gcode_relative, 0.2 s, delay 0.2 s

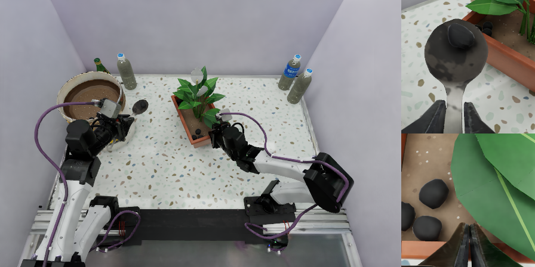R 285 -93 121, 86 38 -34, 35 -93 -13, 0. L 267 197 279, 83 -54 -13, -54 -84 -3, 11. Camera -204 10 951, 50 -6 -86, -8 -100 2

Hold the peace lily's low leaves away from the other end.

T2 G91 G1 X-4.5 Y-17.4 Z-16.2 A1.3 B0.2 C-4.8 S0.1
